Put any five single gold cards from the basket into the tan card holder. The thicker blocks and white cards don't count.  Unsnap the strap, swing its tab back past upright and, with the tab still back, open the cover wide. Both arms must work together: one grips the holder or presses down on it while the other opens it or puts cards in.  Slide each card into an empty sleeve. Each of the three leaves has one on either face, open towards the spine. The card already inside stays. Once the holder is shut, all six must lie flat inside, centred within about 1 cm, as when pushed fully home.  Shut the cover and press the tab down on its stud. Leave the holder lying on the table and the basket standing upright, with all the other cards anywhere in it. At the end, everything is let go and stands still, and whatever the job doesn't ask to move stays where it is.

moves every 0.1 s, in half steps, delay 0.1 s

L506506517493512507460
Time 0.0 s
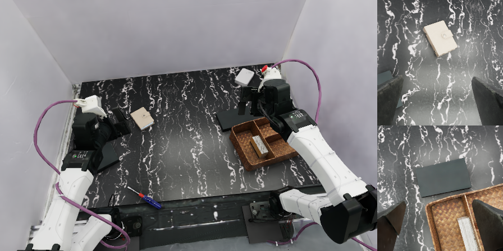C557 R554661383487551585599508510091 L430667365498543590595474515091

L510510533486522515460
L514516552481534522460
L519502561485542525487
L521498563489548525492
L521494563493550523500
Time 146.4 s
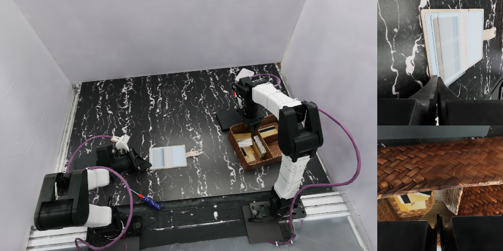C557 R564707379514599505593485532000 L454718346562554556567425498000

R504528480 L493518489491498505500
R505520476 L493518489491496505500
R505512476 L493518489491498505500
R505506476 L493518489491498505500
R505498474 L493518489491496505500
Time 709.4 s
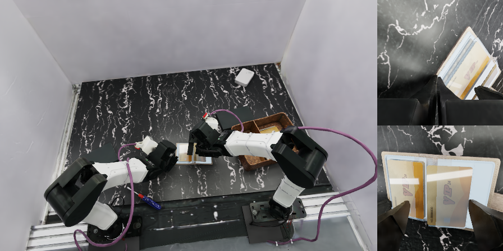C557 R505715360472583548595530505079 L480719353510576564561444556000

R473478511507498511500 L492516495495500506500
R473478511507498511500 L492516495495500506500
R473478511507498511500 L492516495495500506500
R473478511507498511500 L492516495495500506500
R473478511507498511500 L492516495496500504500
R473478511507498511500 L492516495495500506500
R473478511507498511500 L492516495495500506500
R473478511507498511500 L492516495495500506500
R473478511507498511500 L492516495496500504500
R473478511507498511500 L492516495496500504500
R473470509507498513500 L492516495496500504500
R473462509507498513500 L494516495495500506500
R473454509506498517500 L494516495495500506500
R473446509506498519500 L494516495495500506500
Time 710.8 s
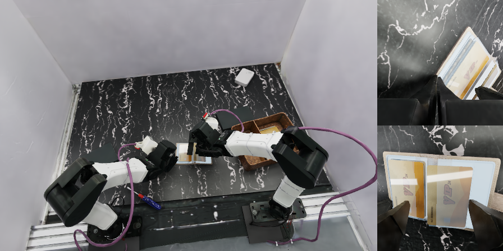C557 R505714360471582549595531505079 L480719353510576564561444556000

R471440509506498523500 L492516495496500504500
R469438509505498527500 L494514495496500504500
R463442510504498533500 L494516495496500504500
R459446510504498537500 L494516495495500506500
R455454509504498541500 L492516495495500506500
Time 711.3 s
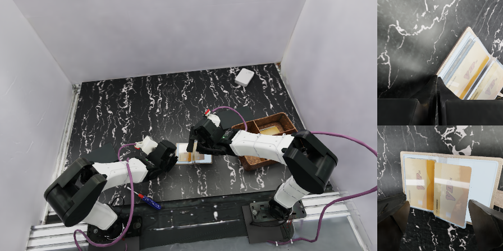C557 R503706360463578550592539506079 L480719353510576564561444556000

R451462509501500542500 L492516495496500504500
R447470508502500540495 L494516495496500504500
R449488508498500534495 L494516495496500504500
R481530504495504506482 L494516495496500504500
R500560504493508489485 L492516495496500504500
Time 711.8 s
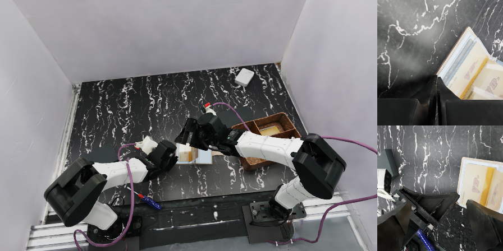C557 R489691361435557550571570512071 L480719353510576564561444556000

R510582505492512477469 L492516495496500504500
R517590510493512473479 L494516495496500504500
R525588515495514469485 L494516495495500506500
R532578518497514470500 L494516495495500506500
R536576516498514468500 L492516495495500506500
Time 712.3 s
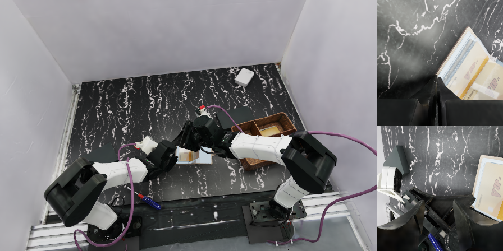C557 R484694359432556548568572512040 L480719353510576564561444556000

R536576518500514468500 L494514495496500504500
R536582518498516468500 L494516495496500504500
R536586518498516468500 L494516495496500504500
R538584518498516468500 L492516495496500504500
R542576519500516468500 L492516495496500504500
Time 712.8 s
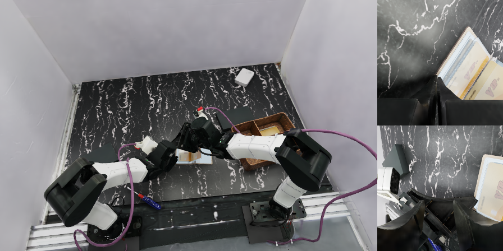C557 R481697359431556547567573511040 L480719353510576564561444556000

R546572519500516466500 L492516495495500506500
R548572517500516466500 L494516495495500506500
R550574518498516464500 L494516495495500506500
R550574518498516464500 L494516495496500504500
R548570517498514466500 L494516495496500504500
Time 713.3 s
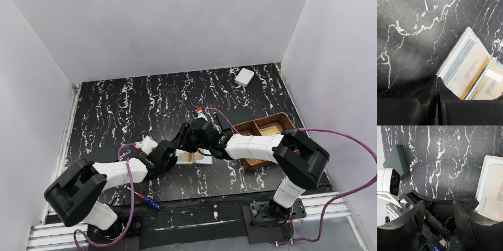C557 R481698359432556547568573511040 L480719353510576564561444556000

R547558515499514470500 L494516495496500504500
R541542513501512476500 L492516495496500504500
R533528510500510482500 L492516495496500504500
R528522505500508486500 L492516495496500504500
R518516502497504490500 L494516495495500506500
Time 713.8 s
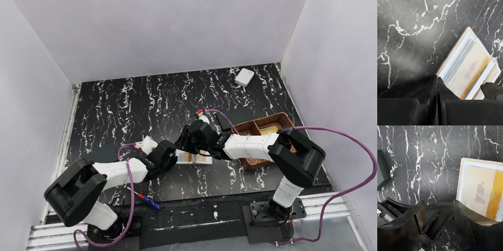C557 R485704361441563550576565508040 L480719353510576564561444556000

R510508499 L494516495495500506500
R504504498 L494516495495500506500
L492516495496500504500
R496494500 L494514495496500504500
R496494500 L494516495496500504500
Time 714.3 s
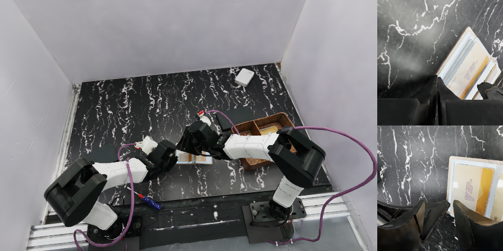C557 R487706360444566550579561507040 L480719353510576564561444556000

R496494500 L494516495496500504500
R496494500 L492516495495500506500
R496496500 L492516495495500506500
R496496500 L492516495495500506500
R496496500 L492516495494500503500
R496496500 L494516495496500504500
R522490500501500488520 L494516495496500504500
R548484499501500472520 L495516493495500506500
R571492498500498460533 L492516495495500506500
R582490503503500454519 L492516495495500506500
R564492507506500466514 L492516495494500503500
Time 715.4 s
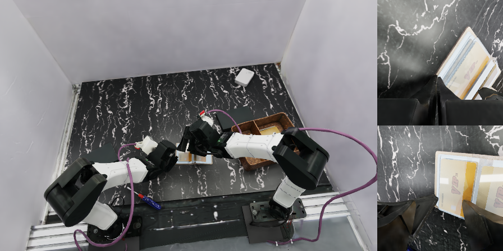C557 R493707359451573548585553506070 L480719353510576564561444556000

R564508505504500464500 L492516495494500503500
R560514503504500464500 L492516495495500506500
R552510506505500468500 L495516493495500506500
R539510508505500472500 L495516493495500506500
R529510511506502479500 L492516495495500506500
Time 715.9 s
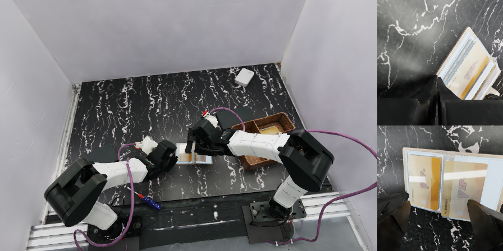C557 R502710359465581547593536508077 L480719353510576564561444556000

R521510512506502483500 L492516495496500504500
R515510512506502485500 L492516495494500503500
R513514511504502486500 L494516495494500503500
R511518509503502488500 L494516495495500506500
R509516509503502490500 L495516493495500506500
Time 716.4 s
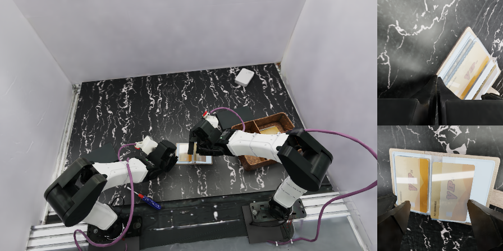C557 R505712359470582548595530508077 L480719353510576564561444556000

R505518509503502492500 L492516495495500506500
R505520509505502492500 L492516495496500504500
R503518506505502492500 L492516495495500506500
R503512508505502494500 L492516495495500506500
R505508507505502494500 L492516495495500506500
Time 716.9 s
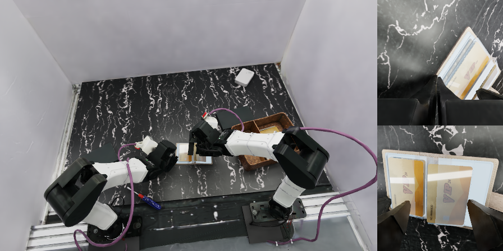C557 R505714360472583548596528508077 L480719353510576564561444556000

R507508507505502494500 L492516495494500503500
R505508507505500494500 L492516495494500503500
R507508507505502494500 L494516495495500506500
R506508505 L495516493495500506500
R506508503 L495516493495500506500
R504504500 L492516495496500504500
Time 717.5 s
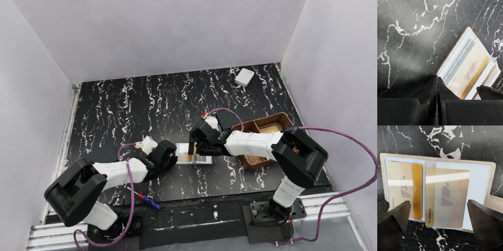C557 R506715361474582550596526507077 L480719353510576564561444556000

L492516495494500503500
R500502496 L492516495493500505500
R500502496 L494516495495500506500
L495516493495500506500
L492516495495500506500
L492516495496500504500
L492516495494500503500
R494502497 L492516495493500505500
R490502497 L494516495495500506500
R486502496 L495516493495500506500
R484500498 L492516495495500506500
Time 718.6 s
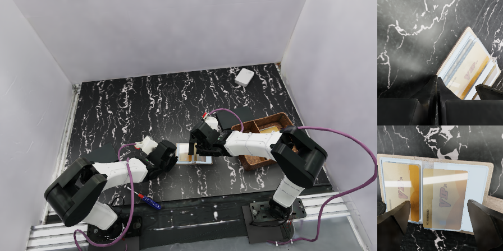C557 R506716360475582551597525508077 L480719353510576564561444556000

R480494502499500506500 L492516495496500504500
R476490501497500510500 L492516495493500505500
R472486501496500514500 L492516495493500505500
R468480502498498518500 L494516495495500506500
R466474502498498522500 L494516495495500506500
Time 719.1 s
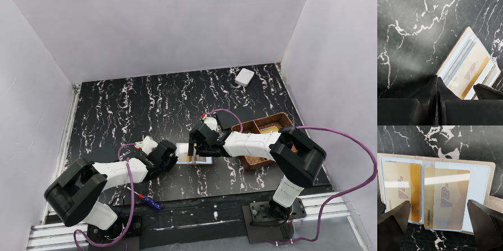C557 R506716360474582551596525508077 L480719353510576564561444556000

R468470500497500524500 L494516495495500506500
R470470501497500524500 L492516495496500504500
R472472503498500522500 L492514495496500504500
R472470503498500522500 L494514495496500504500
R472470503498500522500 L492516495495500506500
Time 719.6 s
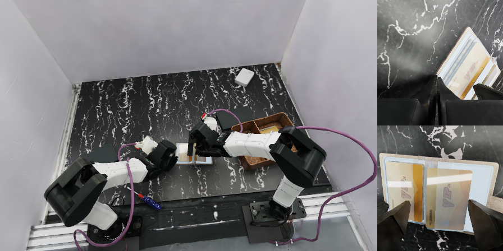C557 R505716360474582551596526508078 L480719353510576564561444556000

R472470503498500522500 L492516495495500506500
R472470503498500522500 L492516495495500506500
R472472501500498520500 L492516495493500505500
R472474501500498516500 L492516495493500505500
R474476501502498514500 L492516495493500505500
R476480501501498512500 L494516495495500506500
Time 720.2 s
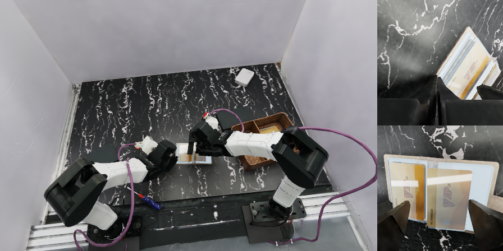C557 R505714361471581550595530506079 L480719353510576564561444556000

R476482501501496510500 L494516495495500506500
R476484501501496510500 L492516495495500506500
R478484502501496510500 L492514495496500504500
R478484502503496510500 L492514495496500504500
R478484502501496510500 L492516495494500503500
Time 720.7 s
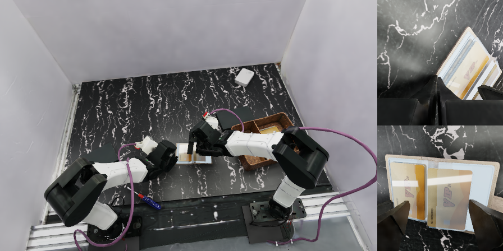C557 R505714361471581550595531506079 L480719353510576564561444556000

R480486502501498508500 L494516495495500506500
R480486502501498508500 L494516495495500506500
R480486502503498508500 L495516493495500506500
R480488502501498508500 L492516495496500504500
R480488502501498508500 L494516495496500504500
R480488502501498508500 L492516495494500503500
R480488502501498508500 L494516495495500506500
R480488502501498508500 L492516495495500506500
R480488502501498508500 L494516495495500506500
R480488502501498508500 L492516495496500504500
R480478502501498508500 L492516495494500503500
R478470502501498508500 L494516495496500504500
R478460502503498512500 L494516495495500506500
R480452502502498516500 L495516493495500506500
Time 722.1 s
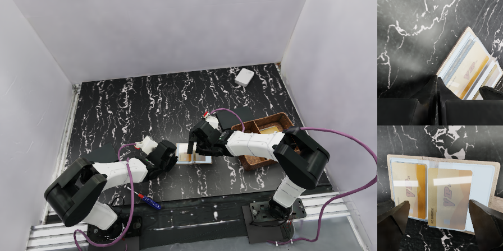C557 R505713361470581550595531506080 L480719353510576565561444556000

R478448502502498518500 L492516495495500506500
R476450501500498520500 L494516495496500504500
R477462504498498518500 L494516495494500503500
R481476504498498514500 L494516495494500503500
R506490505497498508500 L492516495496500504500
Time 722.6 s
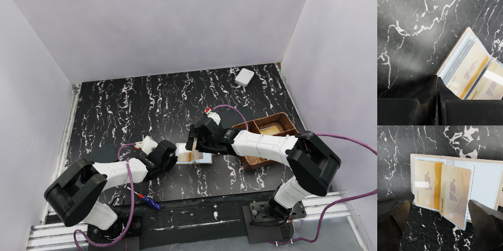C557 R502704360461576552591542508080 L480719353510576565561444556000

R534504506498500502500 L494516495495500506500
R566536505495504491500 L494516495495500506500
R590564504496510483500 L494516495495500506500
R590596502494512479500 L492514495496500504500
R579614499492510477500 L494514495496500504500
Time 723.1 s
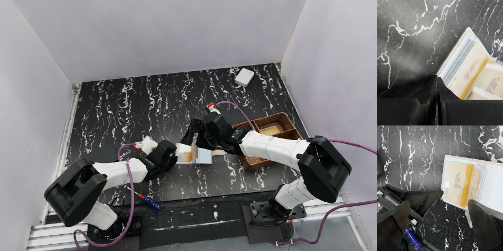C557 R498696361443565550579560512079 L480719353510576565561444556000

R560610501492510477500 L494516495496500504500
R548600505494512479500 L492516495495500506500
R534596506492512479500 L492516495495500506500
R528600501488512477500 L492516495495500506500
R530600497485512474500 L492516495494500503500
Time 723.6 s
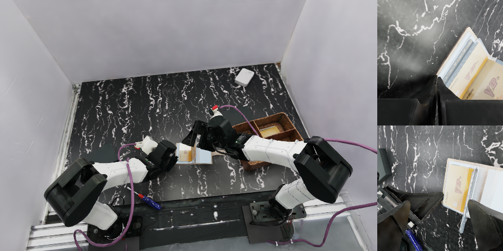C557 R497697362436556552572568515078 L480719353510576565561444556000

R535596492483512470500 L494516495494500503500
R537578492487512468500 L494516495494500503500
R537566496489514469500 L495516493495500506500
R536560500492514465500 L494516495495500506500
R536554504492514465500 L492516495495500506500
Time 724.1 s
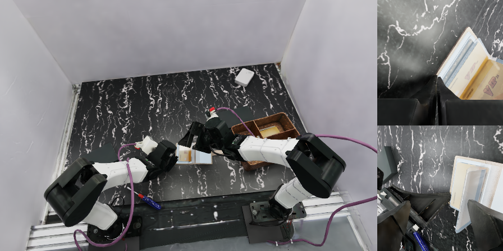C557 R493698360433556549569571513078 L480719353510576565561444556000

R541556509494514463500 L492516495495500506500
R549566509494516461500 L494516495496500504500
R555578508492516459500 L494516495494500503500
R558580506492516459500 L492516495494500503500
R558578506492516461500 L492516495495500506500
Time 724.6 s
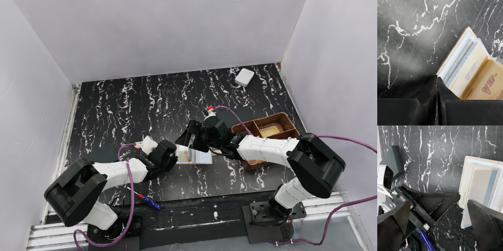C557 R491695360432555548568572514078 L480719353510576565561444556000

R558578506492516461500 L494516495495500506500
R555576508492514461500 L495516493495500506500
R551570508494514465500 L492516495495500506500
R544558505495512469500 L492516495496500504500
R536538506496510477500 L494516495494500503500
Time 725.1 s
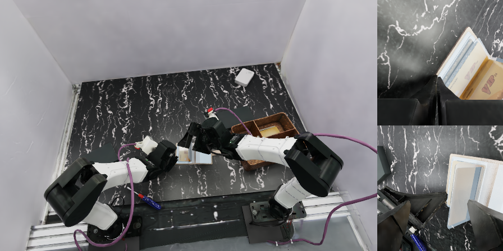C557 R495702360440563549575565510078 L480719353510576565561444556000

R526522503498508486500 L492516495494500503500
R516514502499504492500 L494516495495500506500
R508506501 L494516495495500506500
L495516493495500506500
L492516495496500504500
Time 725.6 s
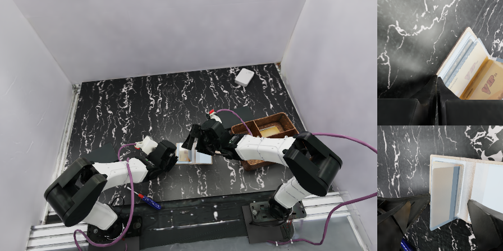C557 R498705361446567551580560507078 L480719353510576565561444556000

L494516495496500504500
L492516495494500503500
R484496498 L492516495493500505500
R470492499 L492516495495500506500
R460490500500500504500 L495516493495500506500
R448484500 L495516493495500506500
R448490498499500508474 L492516495493500505500
R452498501499502508474 L492516495494500503500
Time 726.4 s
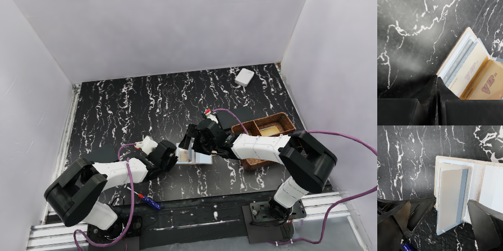C557 R494705361445567550580560508075 L480719353510576565561444556000

R460510500497504506464 L492516495494500503500
R460510502499502506482 L494516495495500506500
R459506506503502506487 L495516493495500506500
R463502508503502506500 L495516493495500506500
R469496509505502507500 L492516495495500506500
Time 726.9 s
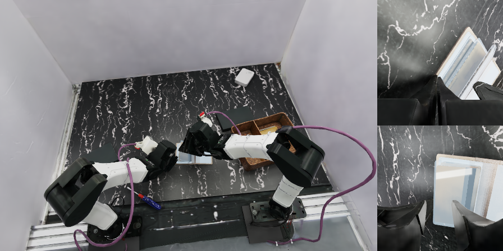C557 R489711360447570548582557506036 L480719353510576565561444556000

R473494507505502507500 L492516495493500505500
R475496505504502504500 L493516493494500503500
R477498504 L492516495494500503500
R480504502502502502500 L495516493495500506500
R484510500502500500500 L495516493495500506500
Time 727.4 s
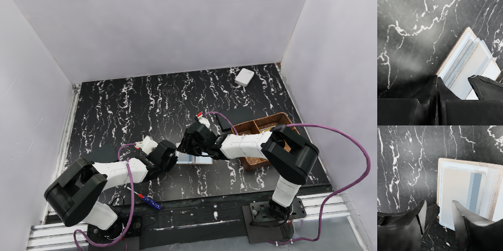C557 R488711361447569550582557507036 L480719353510576565561444556000

R486510498 L495516493495500506500
R488510499 L492516495493500505500
R490508495 L492516495494500503500
R492508495 L492516495493500505500
R492508495 L494516495495500506500
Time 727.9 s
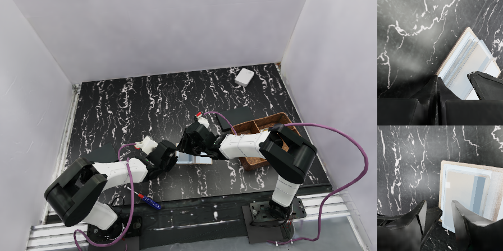C557 R487711362447568551581558507035 L480719353510576565561444556000

R492508495 L495516493495500506500
R495508493 L492516495495500506500
R497508494 L492516495496500504500
R501508494 L492516495494500503500
R503508494 L495516493493500505500
R503508494 L495516493493500505500
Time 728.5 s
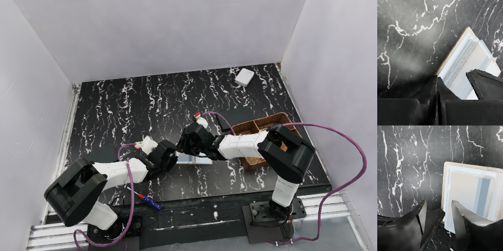C557 R485711362447567551581558508035 L480719353510576565561444556000

R503508494 L495516493495500506500
R503508494 L492516495495500506500
R503508494 L492516495495500506500
R503508494 L492516495493500505500
R503508494 L492516495494500503500
R503508494 L492516495494500503500
R511490495 L495516493495500506500
R519472494 L495516493495500506500
R535448496 L495516493495500506500
R551426498 L492516495493500505500
R573426514503500488465 L492516495494500503500
R583428533510500483465 L492516495494500503500
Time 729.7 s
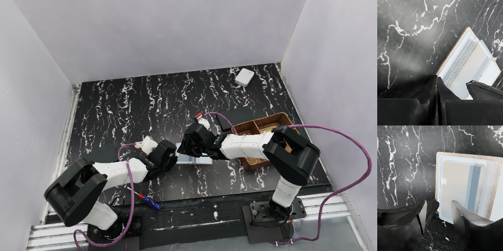C557 R491709359450573547584554506024 L480719353510576565561444556000

R582442543513500477476 L493516493493500505500
R584452543511498473500 L495516493495500506500
R584450541513496471500 L495516493495500506500
R582446541515496473500 L492516495495500506500
R588444540515496471500 L492516495493500505500
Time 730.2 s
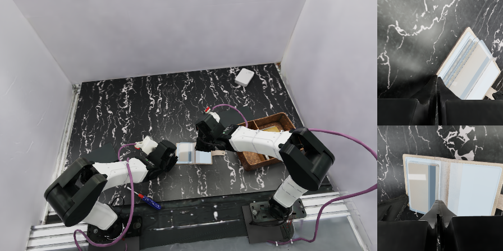C557 R507708362465583545593536506000 L480719353510576565561444556000

R592444538513496471500 L492516495493500505500
R593446536513496471500 L492516495493500505500
R597448533511494469500 L492516495495500506500
R600450527509492469500 L493516493495500506500
R596450525509492471500 L492516495495500506500
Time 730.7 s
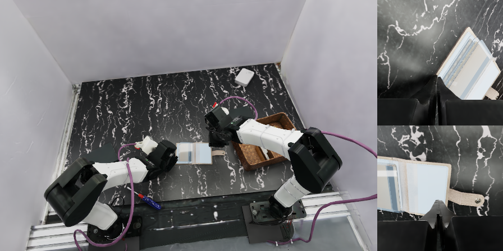C557 R522707364481589541598516509000 L480719353510576565561444556000

R601452519507492471500 L492516495493500505500
R603452513505490468500 L493516493494500503500
R597452513505490470500 L493516493493500505500
R600454507503490470500 L495516493493500505500
R602456503501488470500 L493516493495500506500
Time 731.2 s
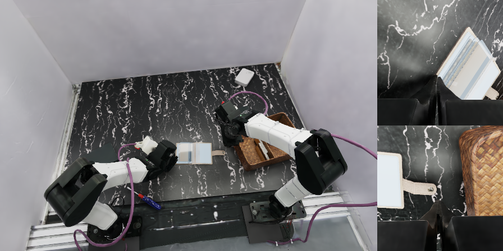C557 R538706363495594535599500514000 L480719353510576565561444556000

R599456501501488472500 L492516495495500506500
R599458495499488472500 L492516495493500505500
R598460491497488472500 L492516495493500505500
R598462489495488471500 L492516495493500505500
R581464493499492476500 L493516493495500506500
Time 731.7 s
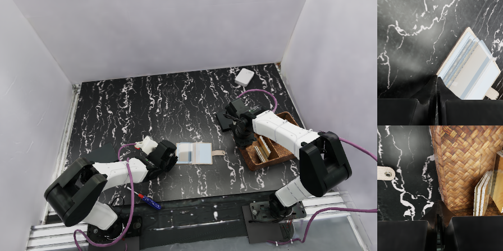C557 R552705360507596526597487522000 L480719353510576565561444556000

R573466492500492478500 L493516493495500506500
R565466493502494482500 L492516495495500506500
R563468495504494484500 L492516495493500505500
R561470497504496484500 L493516493493500505500
R555472496504496484500 L493516493493500505500
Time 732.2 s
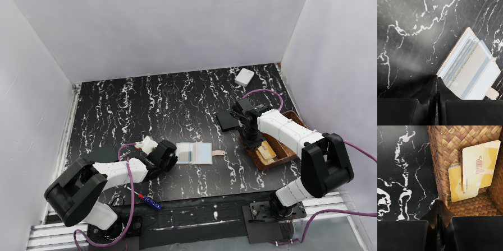C557 R561703356514597519594481529000 L480719353510576565561444556000

R549476497504498486500 L493516493493500505500
R549476497506498487500 L492516495493500505500
R549476497506500487500 L492516495493500505500
R549478497506500487500 L492516495493500505500
R545478497505500489500 L492516495495500506500
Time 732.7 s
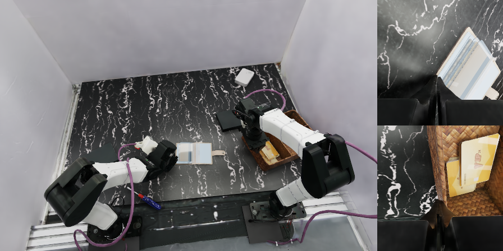C557 R565703355517597515592479533000 L480719353510576565561444556000

R540480500507500489500 L493516493495500506500
R534480502509502491500 L493516493495500506500
R532480504511502491500 L492516495493500505500
R530480503511502491500 L492516495493500505500
R530480503511502491500 L492516495493500505500
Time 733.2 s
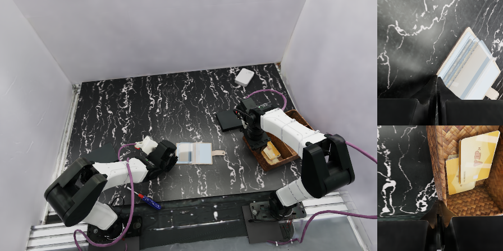C557 R566703354518597515591478534000 L480719353510576565561444556000

R528482503509502493500 L493516493495500506500
R520488504507502495500 L493516493495500506500
R506498501 L493516493495500506500
R494504499 L493516493493500505500
R490506499 L492516495493500505500
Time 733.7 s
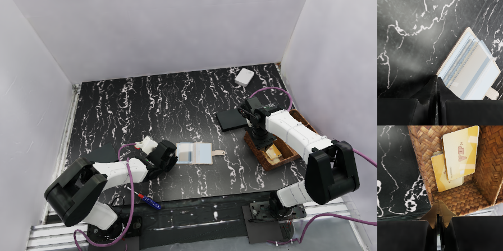C557 R571700355524595519591471531000 L480719353510576565561444556000

R490504499 L493516493493500505500
R492504499 L492516495493500505500
R492504501 L493516493493500505500
R492504501 L492516495495500506500
R492504501 L493516493495500506500
R494504501 L492516495493500505500
R496502502 L492516495493500505500
R498502502 L493516493493500505500
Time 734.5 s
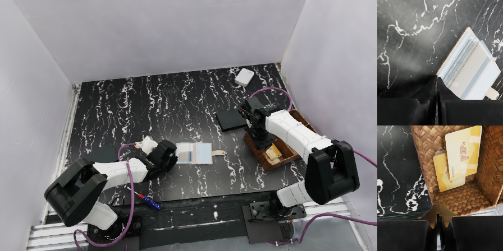C557 R570700355522596518591473531000 L480719353510576565561444556000

L493516493495500506500
L493516493495500506500
L492516495493500505500
L492516495493500505500
L493516493493500505500
R500484504500500500536 L493516493495500506500
R501468506500500502536 L493516493495500506500
R492466515492496515530 L492516495493500505500
